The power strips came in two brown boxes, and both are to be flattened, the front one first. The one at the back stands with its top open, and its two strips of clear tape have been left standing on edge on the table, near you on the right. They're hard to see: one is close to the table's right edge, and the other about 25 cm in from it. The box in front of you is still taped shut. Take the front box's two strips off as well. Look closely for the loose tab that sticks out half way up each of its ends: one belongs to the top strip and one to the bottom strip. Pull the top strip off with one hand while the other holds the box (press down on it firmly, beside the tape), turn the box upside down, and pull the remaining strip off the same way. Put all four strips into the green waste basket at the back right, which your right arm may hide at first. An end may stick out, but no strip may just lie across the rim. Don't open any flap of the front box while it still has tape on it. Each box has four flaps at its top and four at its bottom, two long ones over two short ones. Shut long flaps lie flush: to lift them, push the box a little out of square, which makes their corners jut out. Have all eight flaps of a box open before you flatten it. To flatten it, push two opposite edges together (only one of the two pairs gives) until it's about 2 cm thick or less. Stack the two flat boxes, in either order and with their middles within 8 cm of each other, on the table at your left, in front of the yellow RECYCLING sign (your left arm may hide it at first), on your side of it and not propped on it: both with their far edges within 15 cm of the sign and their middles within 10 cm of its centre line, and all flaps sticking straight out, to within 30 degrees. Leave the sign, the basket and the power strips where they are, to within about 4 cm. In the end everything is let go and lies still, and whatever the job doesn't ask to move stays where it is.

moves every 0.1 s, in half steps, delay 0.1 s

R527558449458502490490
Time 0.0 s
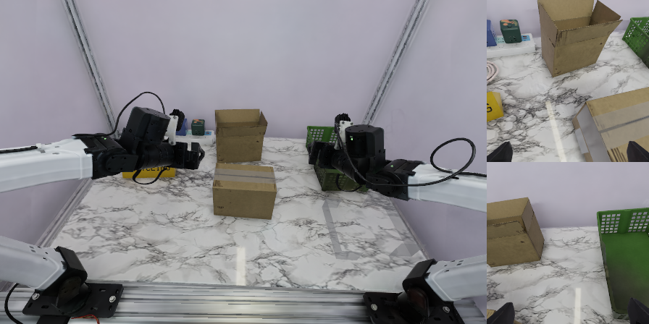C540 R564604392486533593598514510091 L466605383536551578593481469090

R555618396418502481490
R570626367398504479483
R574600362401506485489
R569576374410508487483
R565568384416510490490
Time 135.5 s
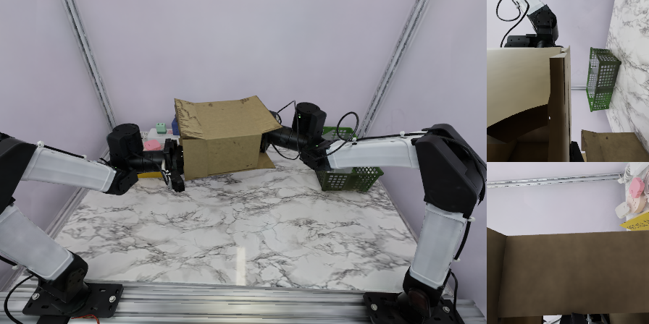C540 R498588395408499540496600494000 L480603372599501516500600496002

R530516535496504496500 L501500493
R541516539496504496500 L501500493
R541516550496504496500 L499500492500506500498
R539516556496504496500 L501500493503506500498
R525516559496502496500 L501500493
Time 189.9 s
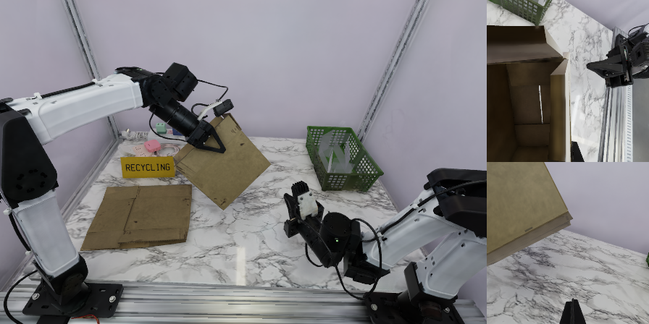C540 R532625360461502592591489539000 L491594374583556496530449419002

R514480499500510524500 L480450565438448429498
R515486498500508516500 L474456560439448427498
R514494496499506507500 L468466552439448427498
R511500496497504503500 L465472549439448427498
R477504493499504499500 L459484546437446426498
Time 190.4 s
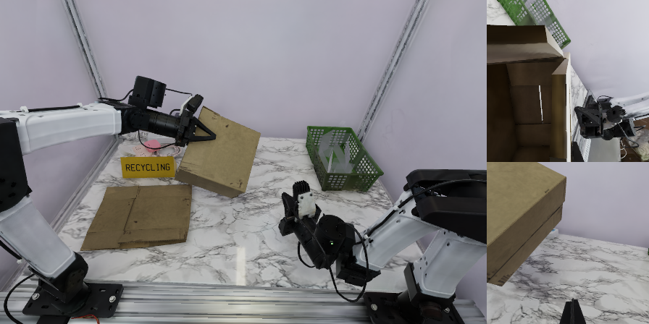C540 R533622360464498593593498536000 L485593384595528513531417454002

R441508491498504496500 L452494545434442423498
R416506490 L454524531435444435498
R412516491498500493500 L459546517439448446498
R436522494496500489500 L471526512458464460498
R456524496498500487500 L482498514479476473498
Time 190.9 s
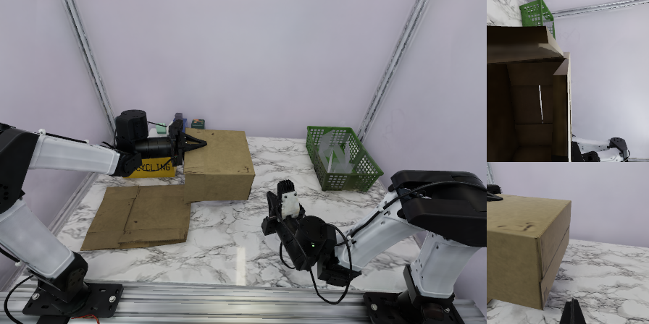C540 R519620358465496593593503535000 L477604387593509536508400503002

R476522497498502487500 L492480515495484482498
R487522499498500487500 L495490512499488489498
R494524500498500487500 L495500509498490493498
R497522500498500487500 L496504507500492494498
R497522500499500489500 L496510504500494497498
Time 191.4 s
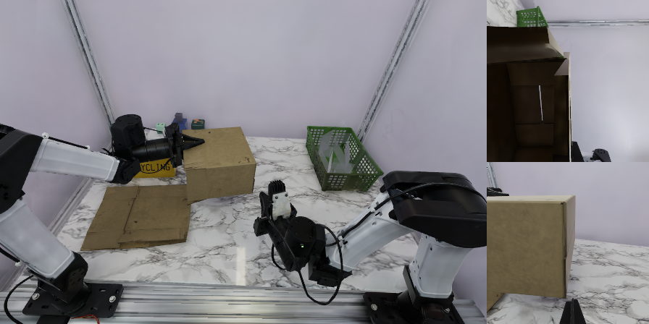C540 R517620358465496594594503535000 L476600389592502540501400504002

R496522502499500489500 L497512503
R496518502498500490500 L500512503
R497512500499500492500 L500510503
R497502500 L501510501
L500508500
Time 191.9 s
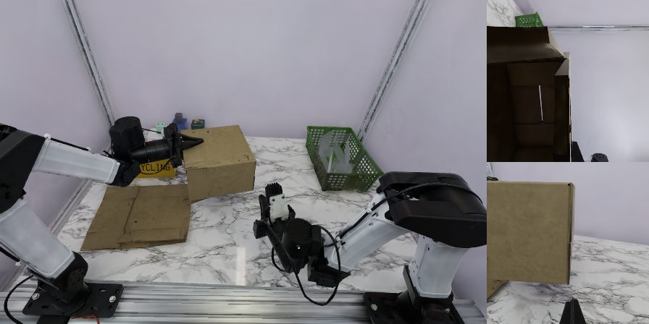C540 R517623358465499594594499535000 L476601390591501542500400503002

L501504499
hold
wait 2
R475498516500496500500
R450496533500494500500
R437498544500492500500
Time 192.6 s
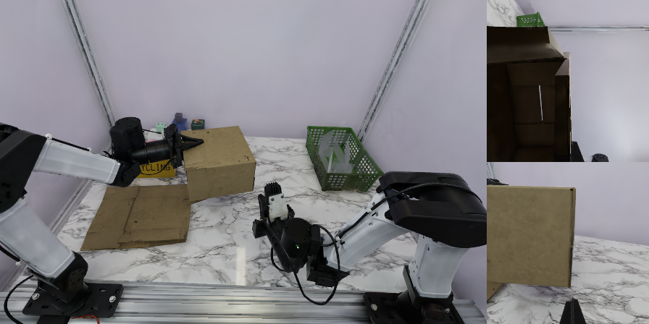C540 R514622359465498594594500535000 L476601390591502542500400504002

R448504553500492497500
R464508556500492494500
R472506558500492494500
R471502563498492496500
R473500564500492497500
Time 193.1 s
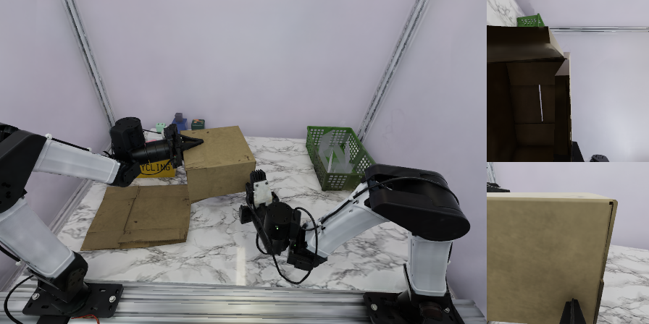C540 R507621369465498594594500535000 L476601390590502544500400504002

R471498566500492497500 L503502497
R477500547499492499500 L502502494
R483502525499492499500 L504500493
R496488499499492499500 L504500493
R505470483500492500500 L504500493
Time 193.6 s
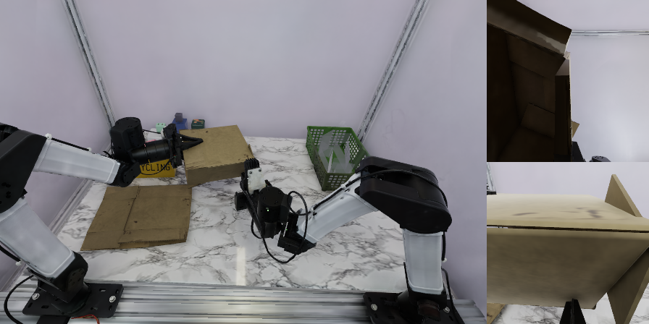C540 R504621377464499593593499536000 L475602391589502545501400504002

R514450472 L504498493
R523430467 L502498494
R544432477503496505500 L503498497
R563446495502498507500
R579464514
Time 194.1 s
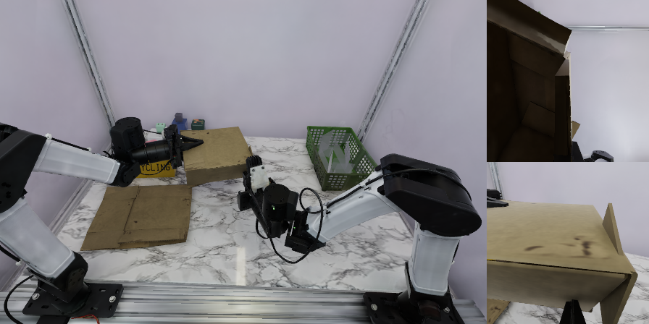C540 R506615373461500592592498539000 L476602390591502542500400504002

R581472521 L499498504
R575460524 L498498506
R569446521 L498498506
R546456511 L499498504
R526474501 L499498504
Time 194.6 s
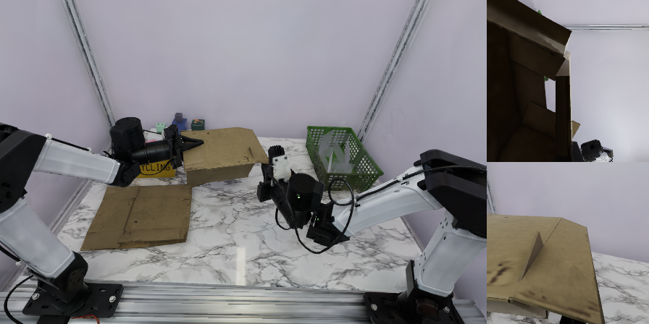C540 R520607377464498593593499536000 L476602389591502542500400505002

R518498471 L499498504
R520514451 L499498504
R522510436 L499498504
R520496451 L499498504
R525492463
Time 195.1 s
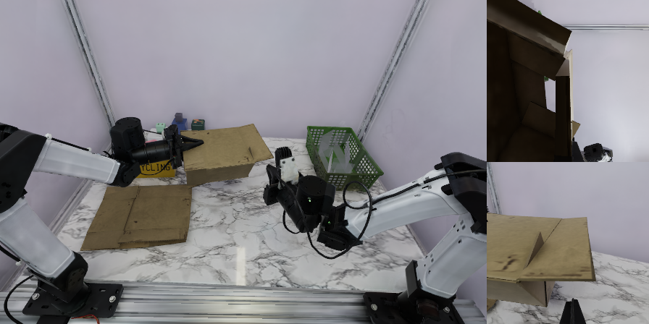C540 R521607370460500592592498540000 L476602389591502542501400504002

R528496471
R528502469
R524498470
R523496475
R523496480
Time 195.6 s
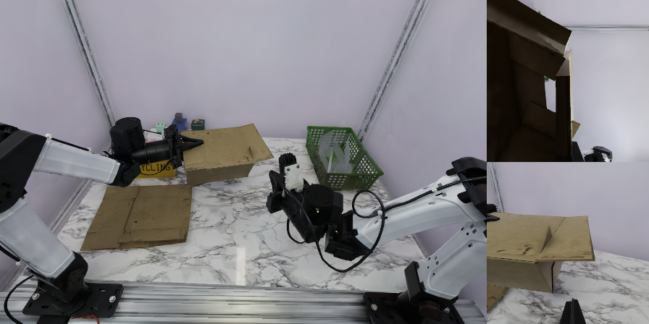C540 R523607365460499592592498540000 L476602390591502542501400504002

R523498480
R523498480
R522498482
R519498487
R518500492
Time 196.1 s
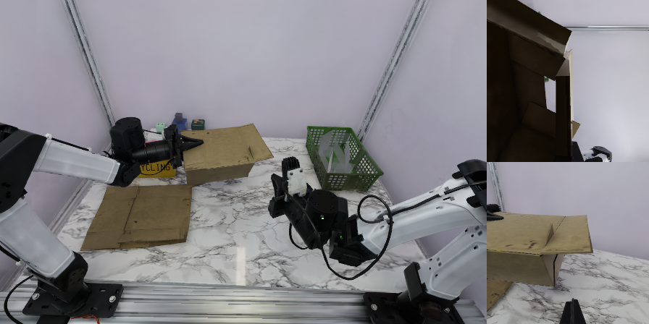C540 R524607362461499592592498539000 L476602390591502542501400504002

R517500496
R517500496
R515500495
R515500495
R512498495
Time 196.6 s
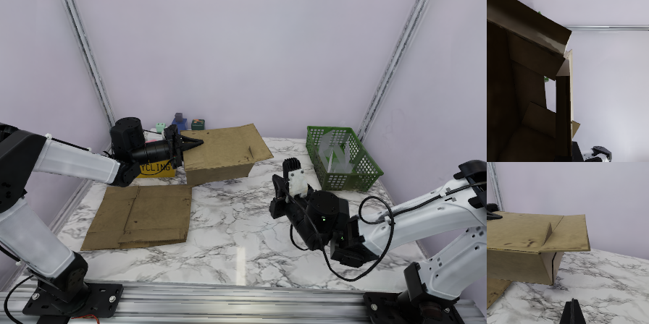C540 R525608361461500592592497539000 L476602390591502542501400504002

R507494498
R503494500
hold
hold
hold
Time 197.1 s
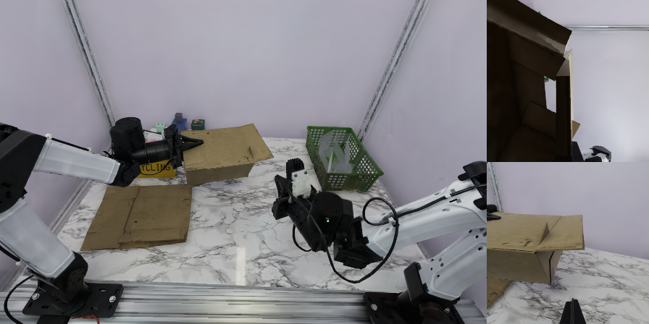C540 R526607361462499592592498538000 L476602390591502542501400504002

hold
R506494487503506487514 L502498491545504518498
R514488472505514473507 L505498483592508538498
R512476457508514467508 L507498474629512553498
R510468453509514463500 L507498468650514560498
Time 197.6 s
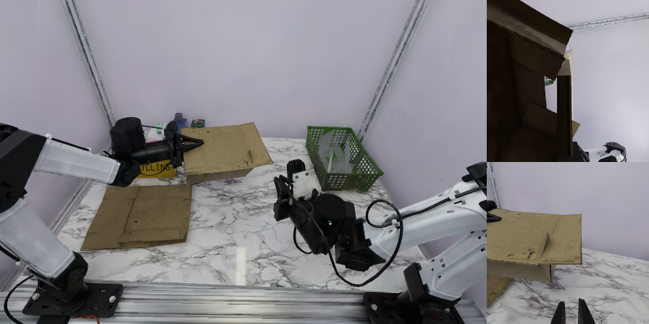C540 R527605357463499593593494536006 L476602389591502542513404477002

R504462456509514463507 L508498461661516562498
R503456457511514464505 L507498456668518561498
R502456456511514464508 L506500451672518559498
R502458456511512464505 L505500449674520557498
R502458456511512464507 L505498446678520553498
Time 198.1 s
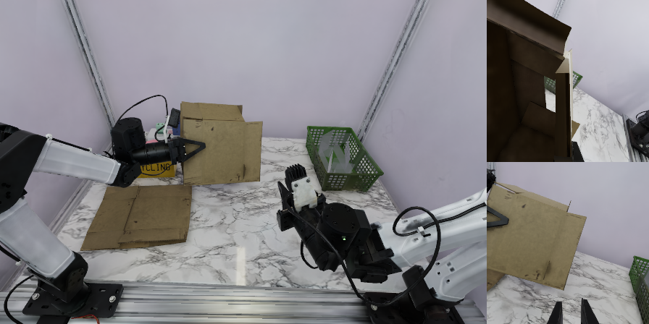C540 R527598348467498594592480532016 L478601386594501535532460414002

R501456453511512464505 L504494445680520550498
R491450450506506478508 L503496442682520548498
R483446447502500491505 L503498442683520544498
R477462474498500509500 L504498445682518541498
R477480501493502520500 L504502445679518539498
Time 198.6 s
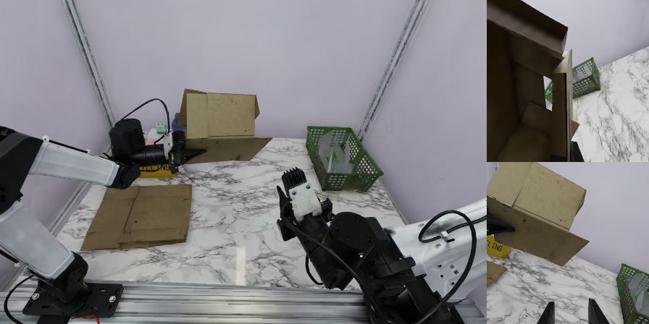C540 R525588336467497594591472531026 L479600379597499523518568429002

R474496523489504528500 L501504450655516530498
R468504530488502535500 L500502452626516523498
R465508533489502530500 L498502463583512515498
R464510532490502526500 L497504470547508510498
R466504521493498517500 L496506475522506506498
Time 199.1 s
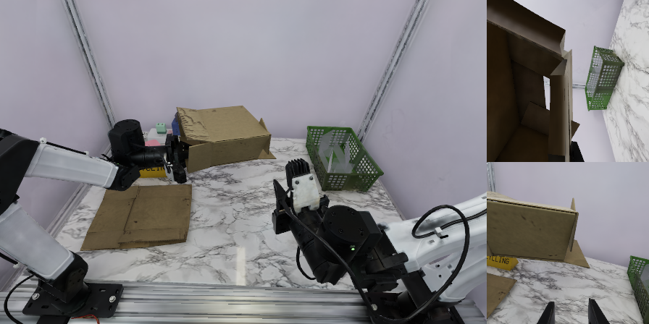C540 R523589341472497596596490528026 L481600375599499516502600493002

R471496512495496512500 L494508476509506502498
R476498506498494506500 L496508478
R479500503 L494510479
R479502503 L496506483
R479502503 L496502489
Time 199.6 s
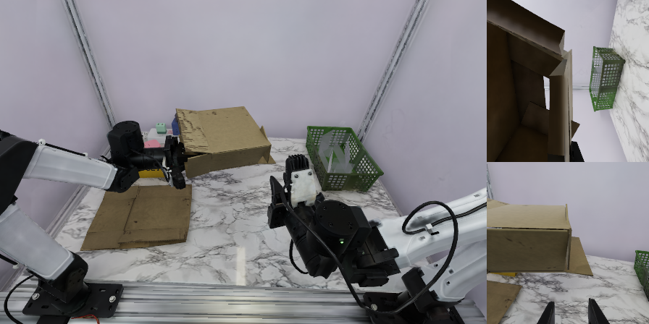C540 R522588342472497596596498528026 L480601372599500514501600497002

R482502503 L497500495
R487502502
R494502500 L499504501
L500502503
hold
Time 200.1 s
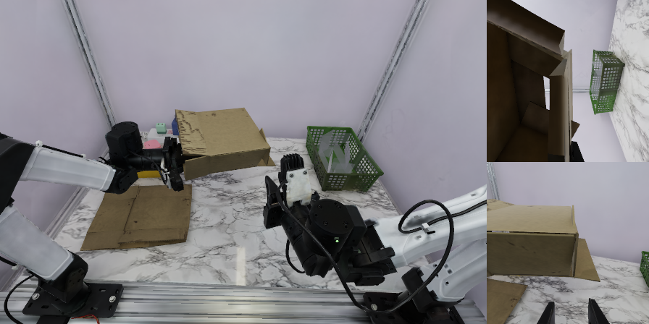C540 R519588342470497595595497530026 L480601371599499513501600498002

hold
hold
hold
hold
hold
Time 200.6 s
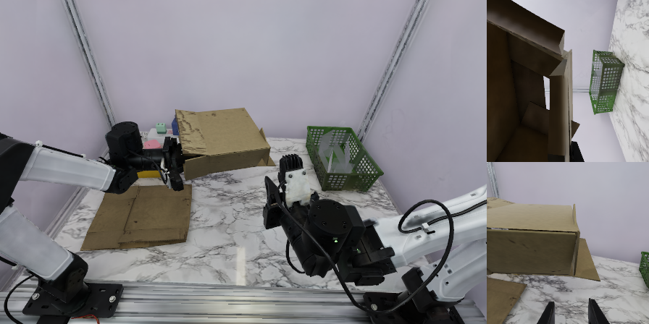C540 R519589342470498595595496530026 L480601371599499513501600497002

hold
R494500516499500501500
R485498532499496504500
R483498546498496506500
R482498551496496507500
R485496548498498509494
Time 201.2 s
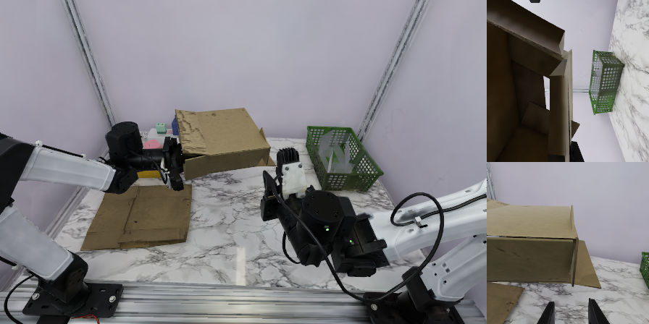C540 R518589349471498596596498529026 L480601371599499513501600497002

R487494548498500509494
R492498530
R494498516
R494496500
R494496495
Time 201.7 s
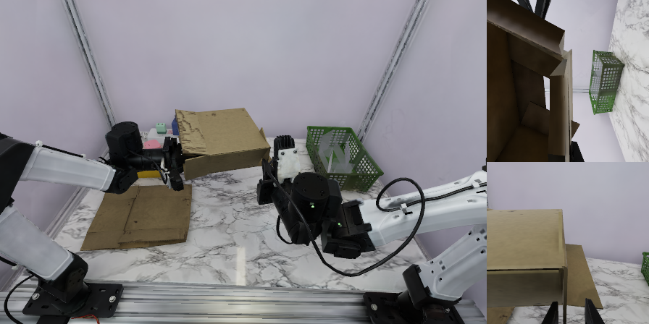C540 R518588356474498596596501526021 L480601371599499513501600497002

R496496496500496503480
R496496496500498503480
R496496496500498503491
R500496497
R500496497
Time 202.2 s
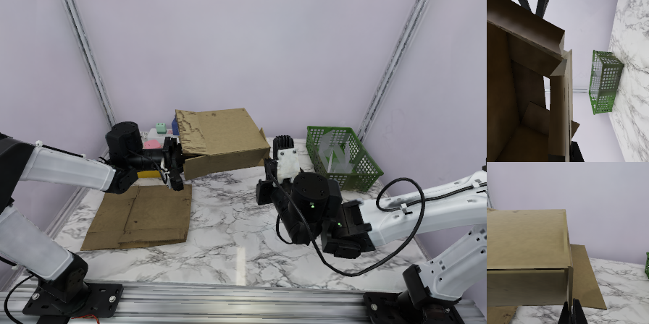C540 R517588356472499596596501528002 L480601371599499513501600497002

R500496497
R506494505513498458499
R511492515525496415499
R520488523531496389499
R523486528534494380499
R523484528532492379499 L499500507
R523484528531492380499 L499500507
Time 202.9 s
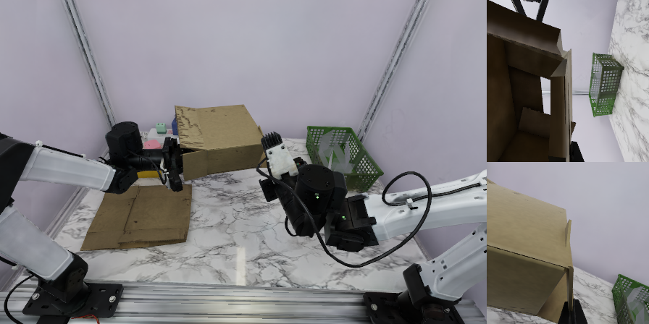C540 R521585360472498596586454524002 L480601370599499511501600497002

R519482527531494380499 L499500507
R517480526530494382499 L499500507
R513476528531494383499 L500500506
R510476528530496382499 L500500506
R507474528531496383499 L499500504
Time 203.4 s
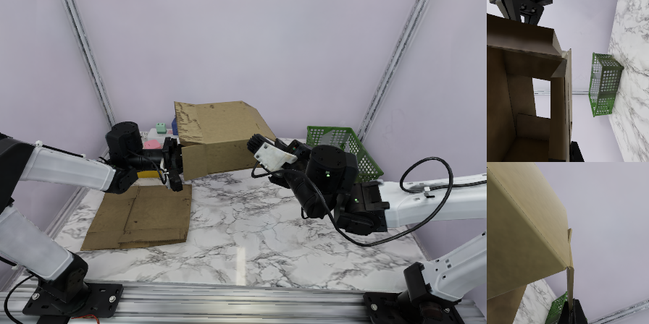C540 R525578365471500596543411513002 L480601370599499511501600496002

R504474525531496383499 L499500504
R502470525528498399499 L499500504
R500466524523500416499 L499500504
R500478516515500441499
R501488511511500464499
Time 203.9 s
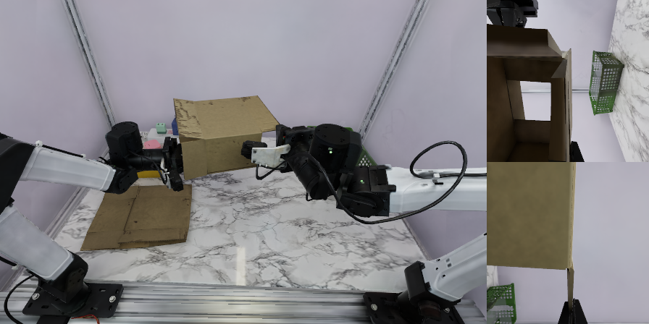C540 R525571369470501595491400499002 L480601371599499513501600497002

R502496507506500481499
R502498507504500490499
R503500505502500494499
R503500505
R502500504
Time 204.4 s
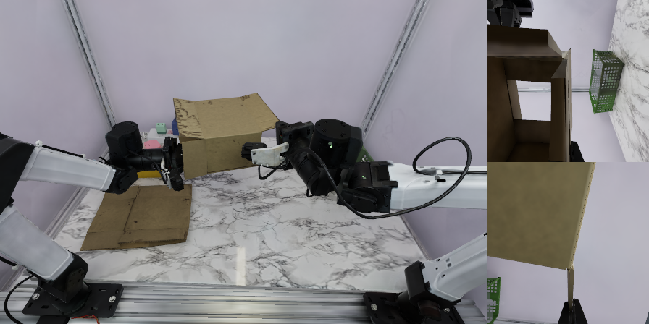C540 R525571370470502595484401497002 L480601371599499513501600497002

hold
L501500496
L501500496
L501500496
hold
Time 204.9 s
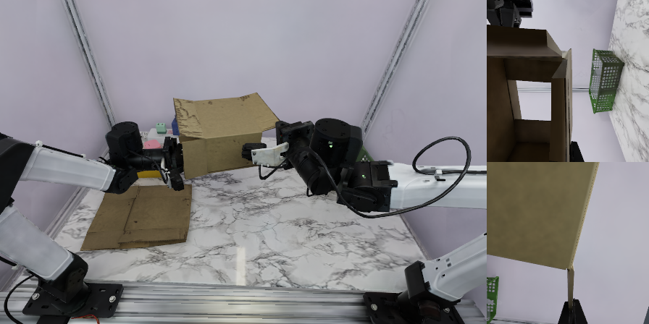C540 R525570370470502595482402496002 L480601372599499514501600497002

hold
R500500500499500501523
R500500500499500501523
R500502500499500501519
hold
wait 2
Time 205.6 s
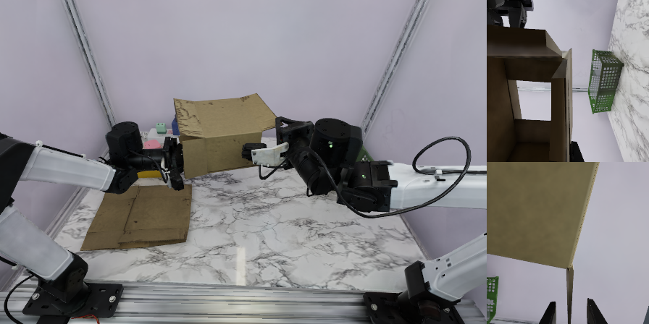C540 R525571370470502595482402496024 L480601372599500514501600496002

R516502476500506500500
R530502454499510499500
R527506428493504517500
R526508411487496536500
R530512436473496570496
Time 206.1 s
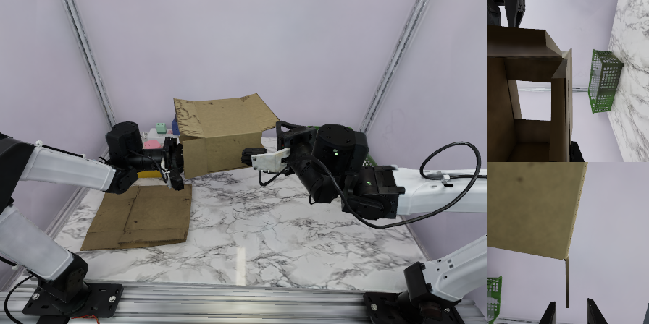C540 R524570361467501594489401498024 L480601372599500514501600496002

R535520467462498597500
R536528489452500615492
R534534495448498625494
R530534497447494629492
R528530495446492634495
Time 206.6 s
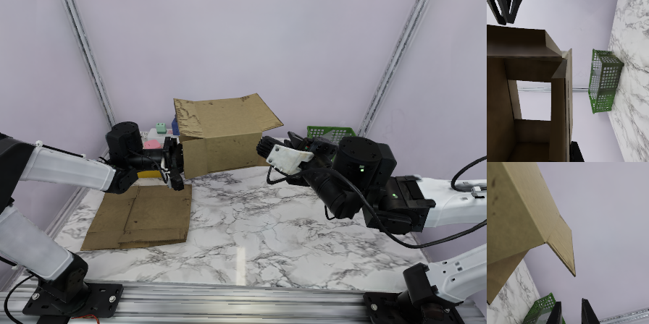C540 R529573357463501593551417521014 L480601372599500514501600496002

R525528496446490637494
R525524496446490639500
R515542489439486633492
R505562486433480627495
R501550490423476627500
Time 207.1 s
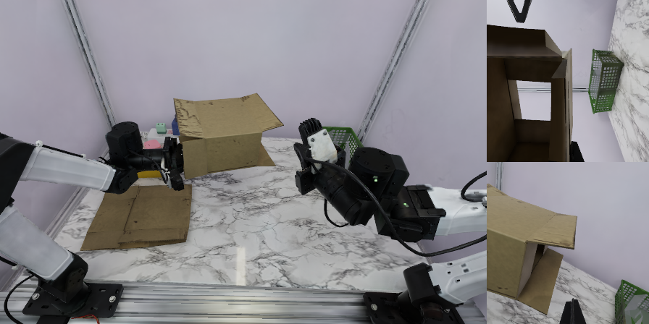C540 R532580356457501590589486543000 L480601371599500513501600496002

R503532497416474628500
R503506503410472632500
R506504500406468630500
R500508497404460626500
R495516493405454622500
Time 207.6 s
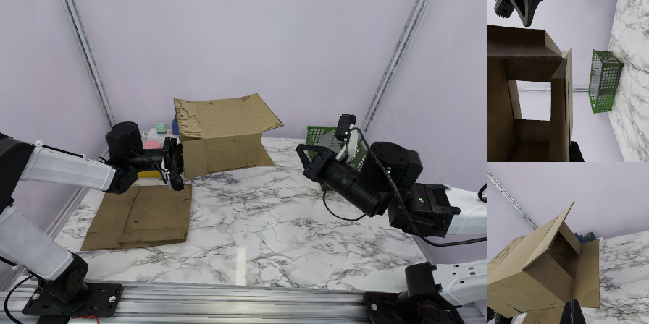C540 R534579358443502582558572538000 L480601371599500513501600496002

R485520490412442606500
R479514484421432598500
R472516507439430572500
R469520532453430550500
R461526565469436526500
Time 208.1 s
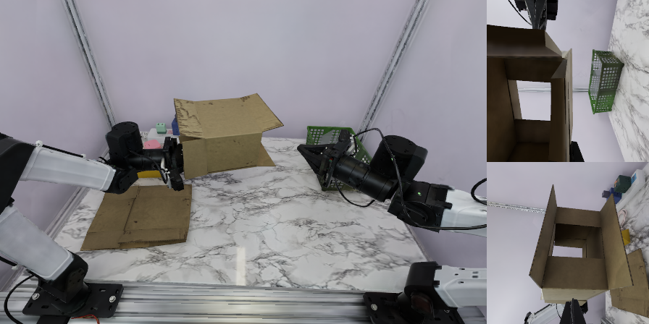C540 R535583365423500564504600504000 L480601371599500513501600496002

R460528582481442513500
R463494566496454510500
R468466549506464511500
R478458513513474509500
R486462495513482506500
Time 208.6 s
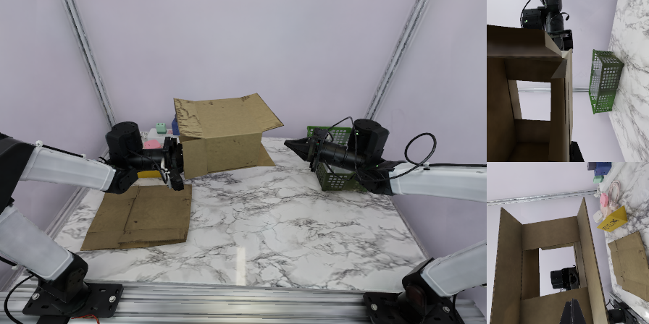C540 R531591382412506547500599489000 L480601371599499513501600497002

R492474491512490505500
R494480492509494502500
R496482496509496502500
R497484497509498502500
R499484499509498502500
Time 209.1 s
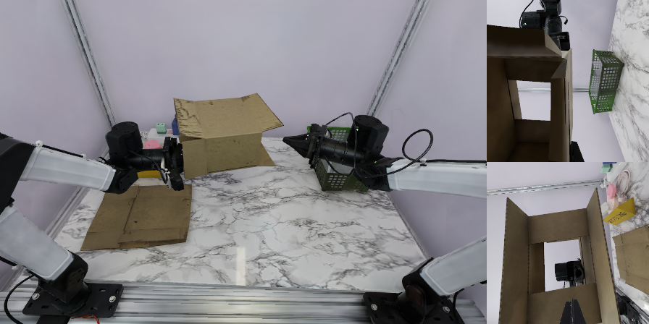C540 R530590381410504543499600491000 L480601371599499513501600497002

R497486500507500501500
R499492501
R499496501
hold
hold
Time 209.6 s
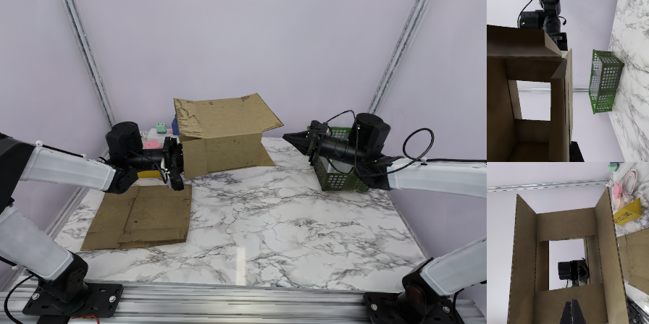C540 R530587381410501543498600494000 L480601371599499513501600497002

hold
hold
hold
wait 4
R472504510
R445504520
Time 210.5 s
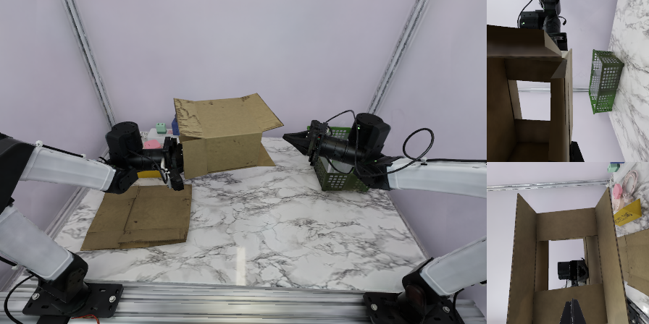C540 R529588381409501542499600494000 L480601371599499513501600497002

R432502528500498500500
R429500536
R430494540
R441488536504506501500
R439488529504506501500
